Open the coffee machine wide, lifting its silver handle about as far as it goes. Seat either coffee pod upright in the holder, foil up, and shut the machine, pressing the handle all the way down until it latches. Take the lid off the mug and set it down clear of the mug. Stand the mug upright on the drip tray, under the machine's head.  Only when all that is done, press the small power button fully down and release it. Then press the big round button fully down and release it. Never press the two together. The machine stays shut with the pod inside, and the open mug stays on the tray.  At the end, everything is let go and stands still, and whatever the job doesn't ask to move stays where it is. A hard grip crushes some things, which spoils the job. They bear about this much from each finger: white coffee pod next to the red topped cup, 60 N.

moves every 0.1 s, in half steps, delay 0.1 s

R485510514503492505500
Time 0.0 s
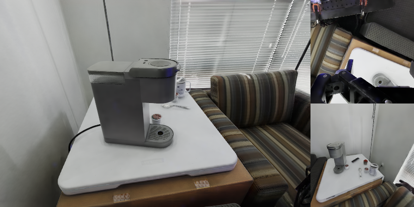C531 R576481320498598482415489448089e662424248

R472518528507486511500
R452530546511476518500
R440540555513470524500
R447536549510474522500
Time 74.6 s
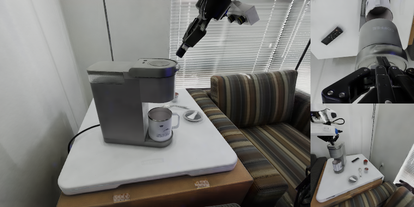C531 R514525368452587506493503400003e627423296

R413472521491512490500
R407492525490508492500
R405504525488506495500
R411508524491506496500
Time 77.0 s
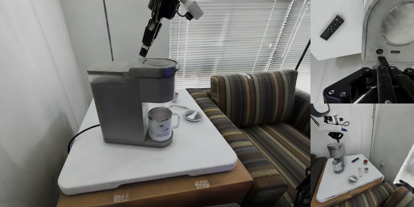C531 R489530374458591505487500401000e614436314

R504500501
R504500499
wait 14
R502504499
R502508499
R502514501
R502518501
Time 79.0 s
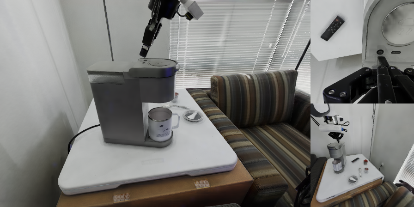C531 R490530374458591505487500401000e614436314

R501520504
R499522504
R498524507
R496526509
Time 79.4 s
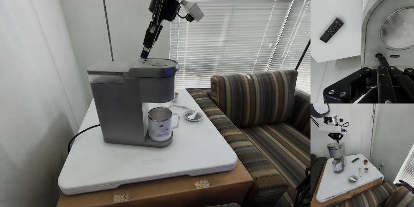C531 R491532373459591505488500401000e614436314

R492524510
R492520508
R492520508
R492520508
R492520508
R492520508
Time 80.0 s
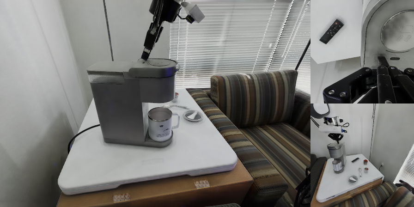C531 R491532373459591505488500401000e614436314

R492518508
R493518506
R495518503
R495518503
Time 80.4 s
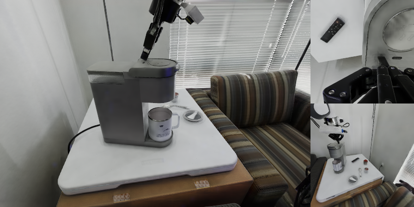C531 R490532374459591505487500401000e614436314

R495498503
R495478503
R499466498
R507452494
R529458476
R549464460
R567476449
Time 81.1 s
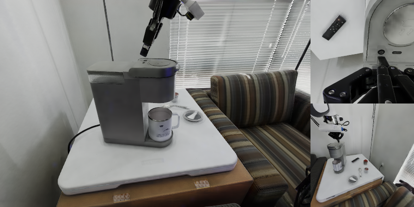C531 R491529373458590506487500401000e615434312

R573484449
R561488459
R546500471
R532510479
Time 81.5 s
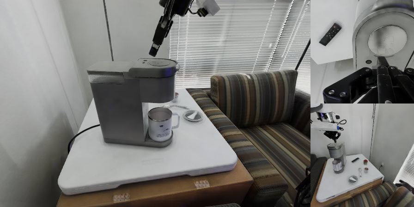C531 R499529368459591505487499401000e619430307

R519510485
R511510489
R507506494
R503502497
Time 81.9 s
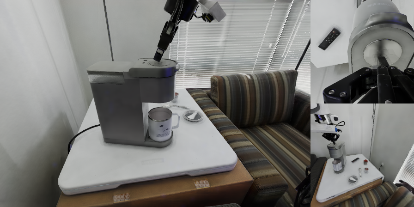C531 R501532366460591505487500401000e620429306

R502502499
R501506498
R503512497
R503518497
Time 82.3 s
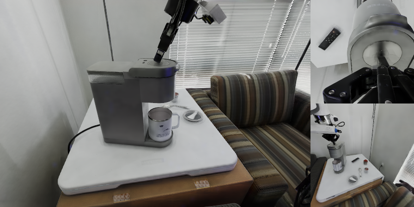C531 R501532366459591506486500401000e620429306

R503518497
R503516497
R505516497
R505516497
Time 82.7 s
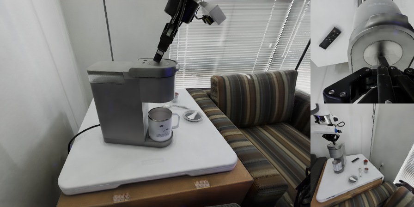C531 R501532366459591506486501401000e620429305

R505516497
R505516497
R505516497
R505516497
R503494497
R501470498
R512442497499498502516
R520416497498498501516
R547398490498498501540
R570392483498498501540
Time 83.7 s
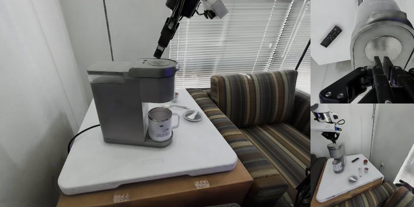C531 R502526367458591506486500401019e621427301

R579404479500496500540
R584422475501496498540
R564452475501498498540
R539472477501498498540
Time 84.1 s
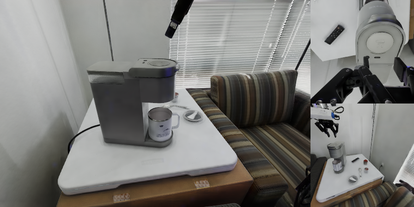C531 R512513367458590506486500401054e625422291

R522488480499498498534
R510494483498496501525
R507494486498496501516
R505492486498496501508
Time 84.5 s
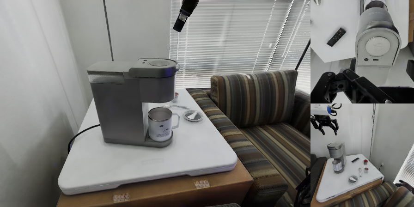C531 R514513365459591506486501401089e626421286

R503492489
R502492491
R503494495
hold
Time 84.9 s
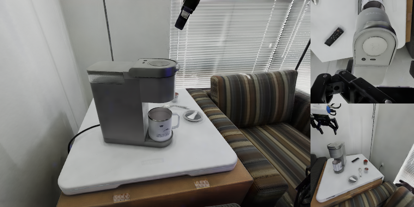C531 R514512364458591505487500401088e626420284

hold
hold
hold
hold
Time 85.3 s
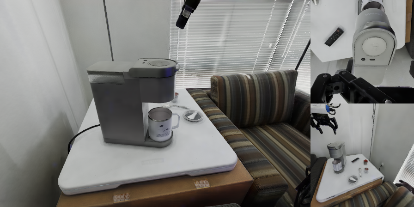C531 R515512364459591506487500401088e626420283

hold
hold
hold
hold
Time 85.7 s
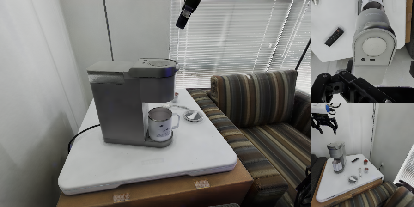C531 R515512364459591506487500401088e626420283

hold
hold
hold
hold
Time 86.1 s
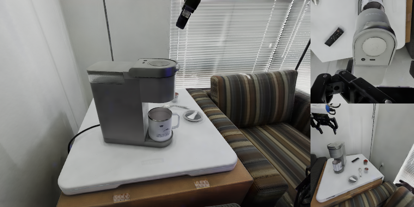C531 R515512364459591506487500401088e626420283

hold
hold
hold
hold
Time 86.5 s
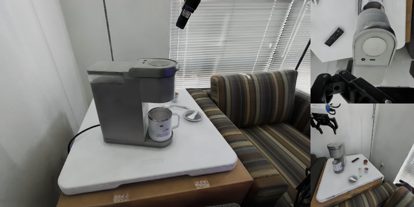C531 R515512364459591506487500401088e626420283

done
